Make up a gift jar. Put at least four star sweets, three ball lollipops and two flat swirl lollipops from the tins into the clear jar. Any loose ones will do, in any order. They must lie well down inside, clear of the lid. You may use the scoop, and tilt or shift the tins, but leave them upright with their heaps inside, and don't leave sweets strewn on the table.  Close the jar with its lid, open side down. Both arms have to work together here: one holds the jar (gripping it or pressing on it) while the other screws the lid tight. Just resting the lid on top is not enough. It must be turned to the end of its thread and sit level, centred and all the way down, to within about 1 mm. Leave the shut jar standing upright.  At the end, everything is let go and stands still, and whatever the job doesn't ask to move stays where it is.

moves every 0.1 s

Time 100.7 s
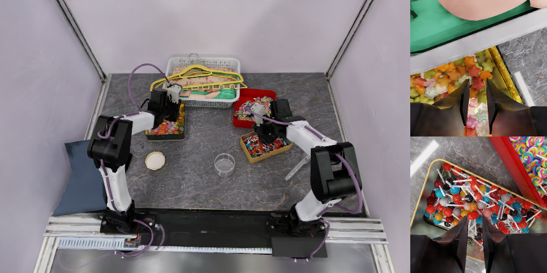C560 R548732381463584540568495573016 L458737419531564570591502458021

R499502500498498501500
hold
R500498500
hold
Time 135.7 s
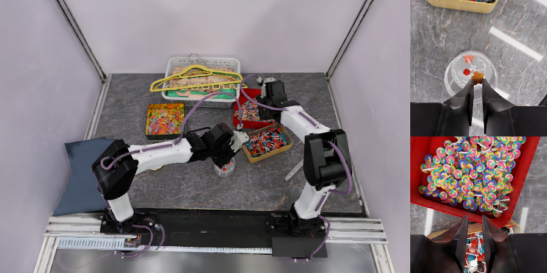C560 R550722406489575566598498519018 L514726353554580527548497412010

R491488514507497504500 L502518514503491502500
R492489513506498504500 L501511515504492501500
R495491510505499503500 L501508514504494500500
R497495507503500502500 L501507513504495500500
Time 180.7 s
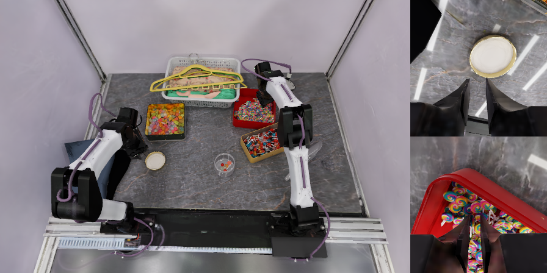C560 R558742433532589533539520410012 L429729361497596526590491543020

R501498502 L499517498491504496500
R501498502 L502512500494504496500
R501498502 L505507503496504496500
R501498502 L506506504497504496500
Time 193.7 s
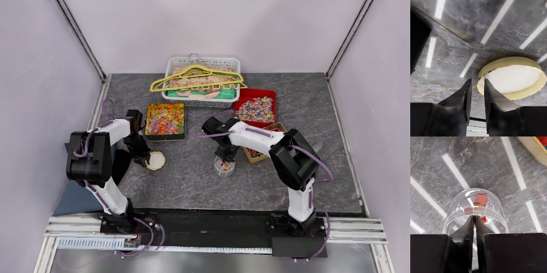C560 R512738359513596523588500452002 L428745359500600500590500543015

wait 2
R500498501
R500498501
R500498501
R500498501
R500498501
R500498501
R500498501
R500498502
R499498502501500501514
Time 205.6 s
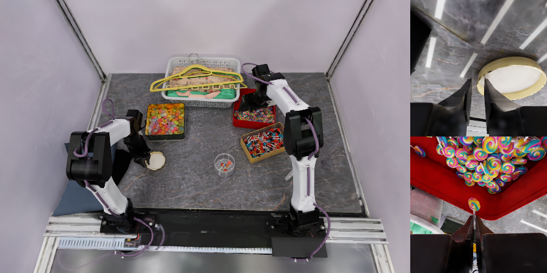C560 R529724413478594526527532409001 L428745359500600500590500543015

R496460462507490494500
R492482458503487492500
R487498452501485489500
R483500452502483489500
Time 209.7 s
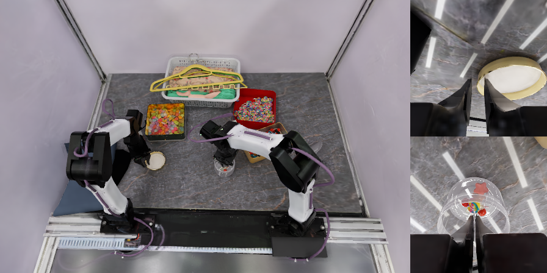C560 R510738355512597523587501451001 L428745359500600500590500543015

hold
hold
hold
R499499499500500500514
R499499499500500500509
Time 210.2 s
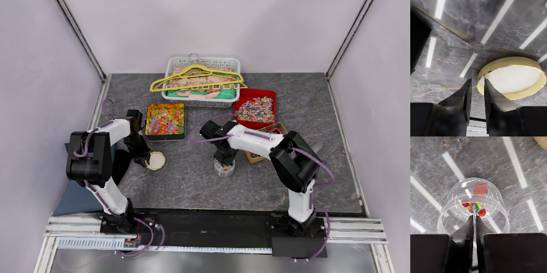C560 R510738355512597523587501451006 L428745359500600500590500543015

R500499500500500500507
R500499500
hold
hold
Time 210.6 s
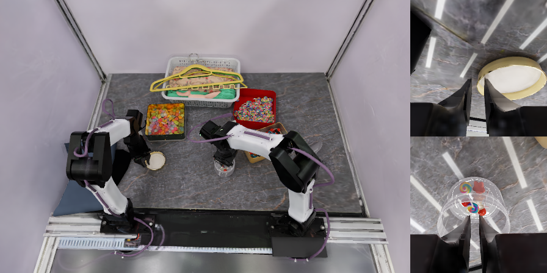C560 R510738355512597523587501451009 L428745359500600500590500543015

hold
R500481500503500503500
R501462500506500507500
R509450506510504508500
R518442512513509508500
R531459519512515503500
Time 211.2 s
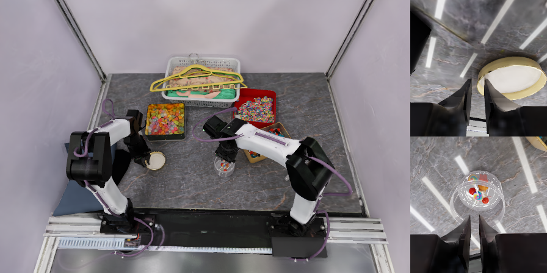C560 R511725356505595532586512450009 L428745359500600500590500543015

R541480524509521498500
R539496522505520496500
R540500521505521495500
R539498523506521496500
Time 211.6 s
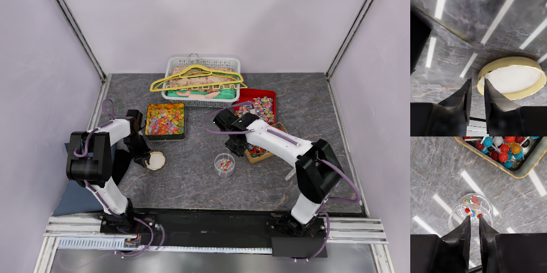C560 R522723363515592536577512437009 L428745359500600500590500543015

R534497521506519497500
R537496523507520497500
R539496524508521496500
R534496521508519496500
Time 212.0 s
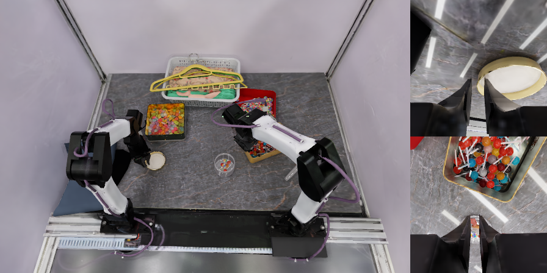C560 R531723369524590537566513426009 L428745359500600500590500543015

R533500521506519496500
R529505519505517495500
R527508518503516495500
R523509515502513495500
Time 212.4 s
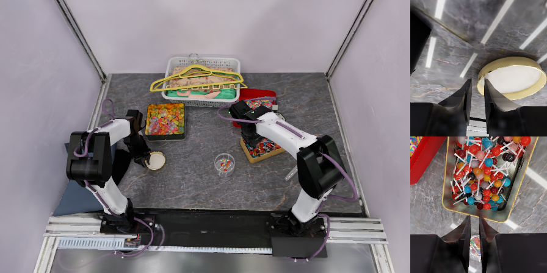C560 R539724374534587536555512418009 L428745359500600500590500543015

R515510512501509496500
R508509509500507497500
R505509508499505498500
R504509508499505498500
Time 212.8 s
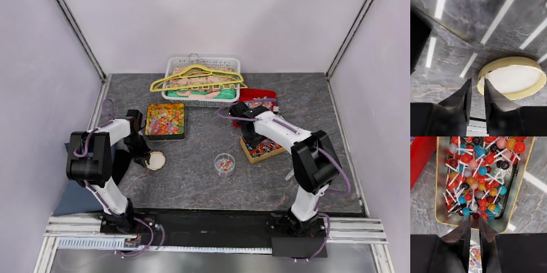C560 R541729374538587532553508415009 L428745359500600500590500543015

R503506509500504499500
R502504510501504499500
R502503511501504499500
R502502511501504500500
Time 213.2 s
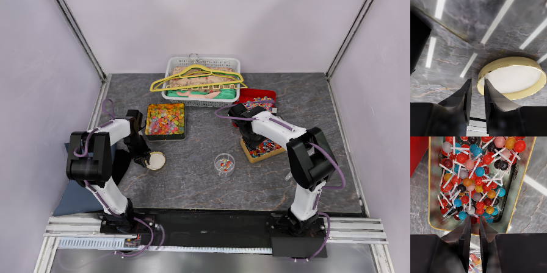C560 R541732374540587529553504415009 L428745359500600500590500543015

R502499511502504500500
R502497510503504501500
R502495510503504501500
R501495510503504501500
R501495510503504501500
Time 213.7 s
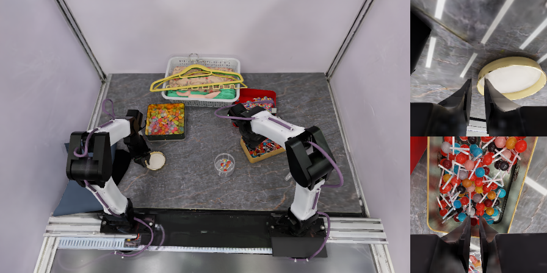C560 R541732374540587528553503415009 L428745359500600500590500543015

R502495510503504501500
R502496508503503501500
R502498504
hold
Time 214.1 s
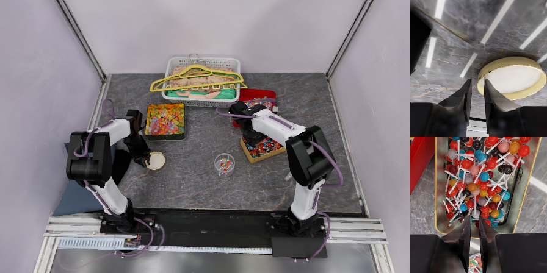C560 R542731377541587529550506414009 L428745359500600500590500543015

hold
hold
R502504503499501499500
R504507504498502499500
R505508505498502499500
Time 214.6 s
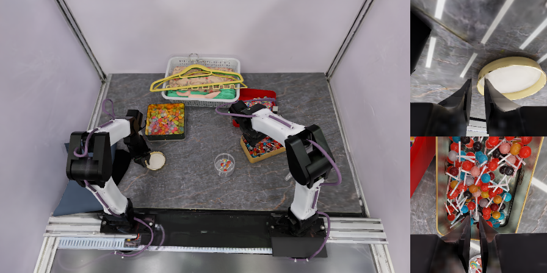C560 R543732377542586528549505413009 L428745359500600500590500543015

R504509502497501498500
R502508501
R500507501498500499500
R500508500497500499500
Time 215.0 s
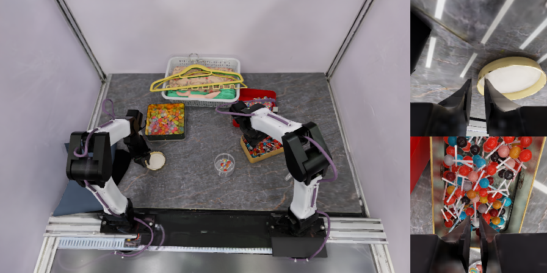C560 R543735378543586526548502412009 L428745359500600500590500543015

R499509500497500499500
R499508500
R500505499
R500502499
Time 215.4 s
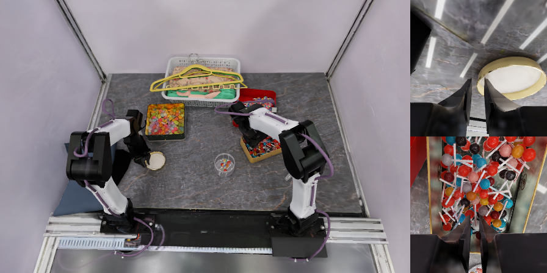C560 R543737378544587524548500412009 L428745359500600500590500543015

hold
hold
R500501499499500500491
R500501499499500500491
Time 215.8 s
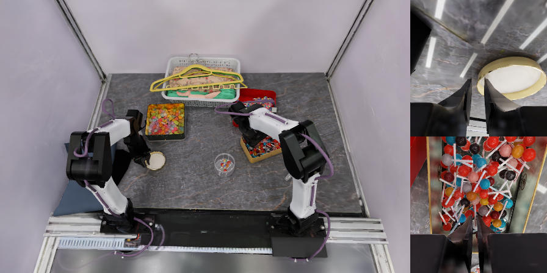C560 R543737378544587524548500412002 L428745359500600500590500543015

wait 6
R498496499501499501500
R497492498502499501500
R495487497504498502500
R494482496505498503500
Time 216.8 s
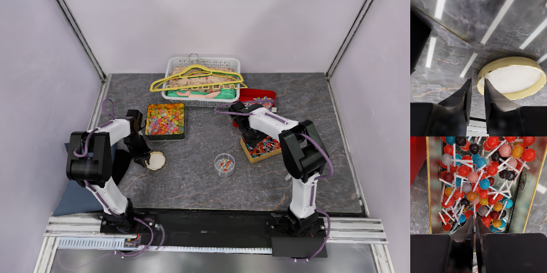C560 R543737378544586524548500412001 L428745359500600500590500543015

R494476496507497504500
R495472496508498505500
R496477495506498504500
R497486493504498502500
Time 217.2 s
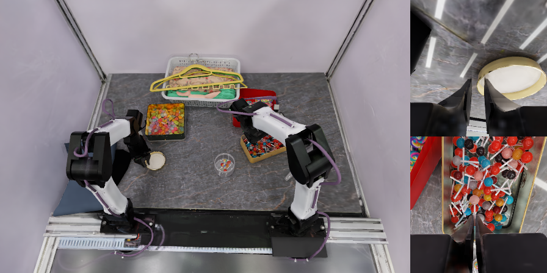C560 R543730379541586530548507412001 L428745359500600500590500543015

R498494492
R498497491
R498497491
R498497491
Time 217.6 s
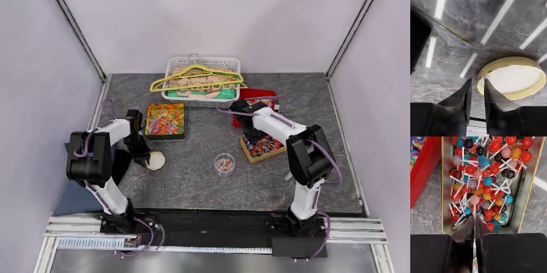C560 R543730378541586530548507413001 L428745359500600500590500543015

R498496493
R498495497
R499497500
hold
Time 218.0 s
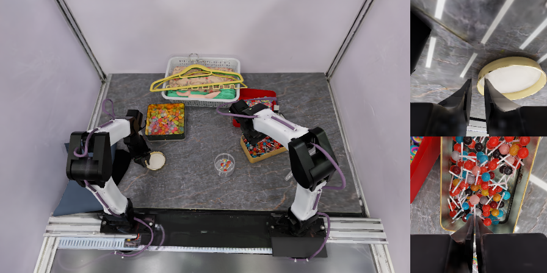C560 R542729377540586531549509413001 L428745359500600500590500543015

R501502500
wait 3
R501484499504500503500
R501466497509499506500
R490460489509494507500
R478460484508489507500
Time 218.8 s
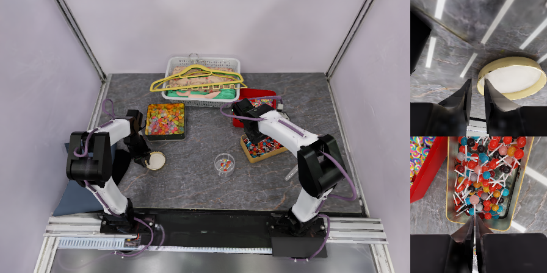C560 R541720376535585539550518415001 L428745359500600500590500543015

R476476483503488504500
R472495477497484500500
R471504474493482498500
R472505475493483498500
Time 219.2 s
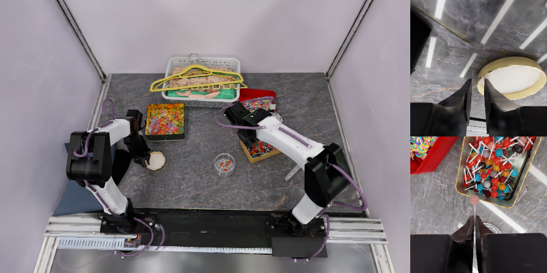C560 R532716371528584546561522424001 L428745359500600500590500543015

R468503472493481498500
R467503472492481499500
R471502475493482499500
R467502475493481499500
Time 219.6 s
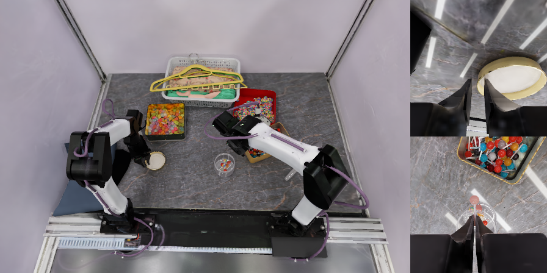C560 R522717363521586547573519434001 L428745359500600500590500543015

R465501476493480499500
R467501478493482499500
R469512482492484497500
R474523487491486495500
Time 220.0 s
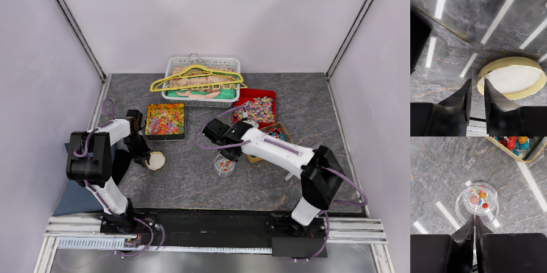C560 R514718357515587547582515446001 L428745359500600500590500543015

R482523491492490495500
R486524495493493496500
R489521500495495498500
R491522502495496498500
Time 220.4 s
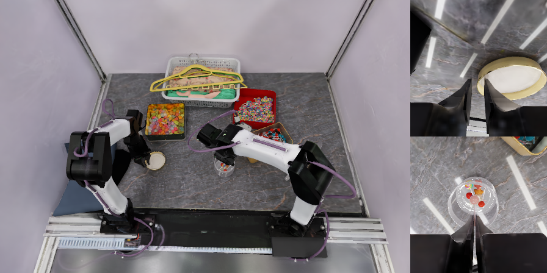C560 R512724355517589543586508449001 L428745359500600500590500543015

R492519501495497498500
R494519500495497498500
R495517499495497498500
R495517499496497498500
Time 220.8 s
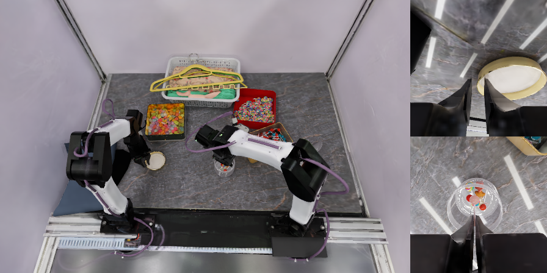C560 R511728356518589542586506449001 L428745359500600500590500543015

R496518499495497498500
R497518499495497498500
R498518498495498497500
R499519498495498497500
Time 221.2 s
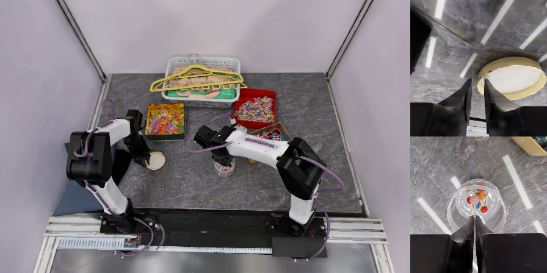C560 R510731356519589541586504450001 L428745359500600500590500543015

R499517497495498497500
R499513497496498498500
R499511497496498499500
R499510497496498499500
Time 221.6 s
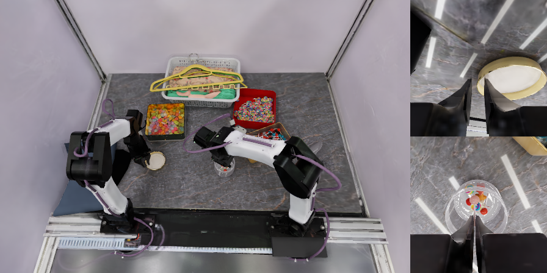C560 R510732356520589540586503450001 L428745359500600500590500543015

R499509497496498499500
R499509497496498498500
R500508497496498499500
R500505498497498499500
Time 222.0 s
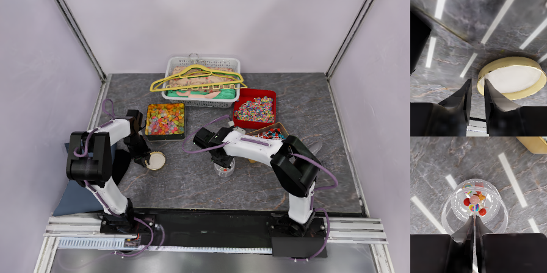C560 R510734355521590538587501451001 L428745359500600500590500543015

R499501500
hold
hold
hold
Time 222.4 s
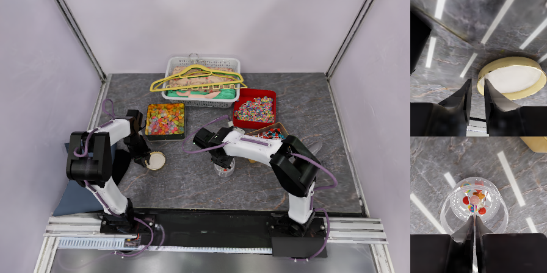C560 R510735355520591537588500452001 L428745359500600500590500543015

hold
R499499501501501500518 L500500501500500500484
R499499501501501500518 L500500501500500500484
R499499501501501500515 L500500500500500500491
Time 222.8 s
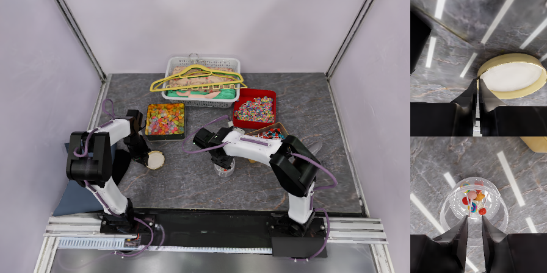C560 R510735355520591537588500452017 L428745359500600500591500543002

R500498502
R500498502
R500498502
R500498502
R500483502504500505500
R500468502508499509500
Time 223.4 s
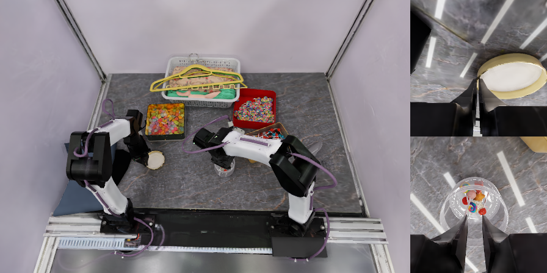C560 R510734355520591537588500452017 L428745359500600500591500543002

R500464501508498510500
R500461501512492512500 L502486500505500498499
R502468501513487510500 L504472500510501495499
R504478500514482508500 L511460500509503487499
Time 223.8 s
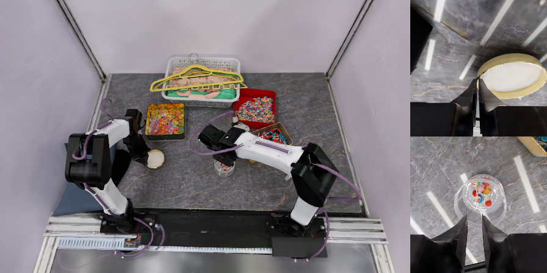C560 R510724355507588547589515457017 L428742360501600504591497542002

R501480504516479508500 L518452500507505480499
R498484506513484506500 L516466498502505483499
R496484507514482506500 L523470497500507480499
R494485508515481507500 L529469496500509477499
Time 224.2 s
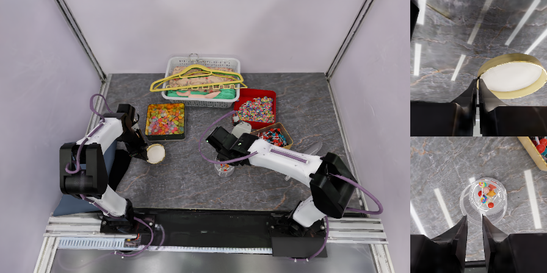C560 R510720355495583556593524474017 L433733360516598507590483539002

R497487506517478507500 L538467498502509472499
R496482506518476509500 L544467501505509470499
R492479508519475510500 L551473501507509469499
R491479509519475510500 L555476502509509468499
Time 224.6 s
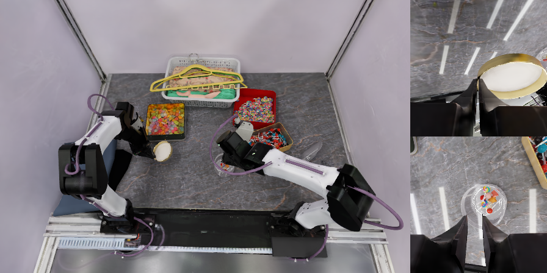C560 R512717355479574564595531495017 L442727360539592506586461535002

R490480508519474510500 L558478502510509467499
R489479507519473510500 L560481502510509467499
R489478507519473511500 L560480503510508466499
R488476506520472511500 L560478506511507466499
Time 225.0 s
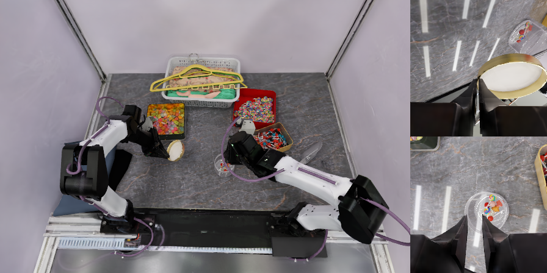C560 R512715357462563567592535519017 L457724359562578507575439526002

R488476505520472511500 L560477507511507465499
R487476503521472511500 L559476507511507465499
R487475503521471511500 L559475508511507465499
R487474502522471512500 L557475507510508464499
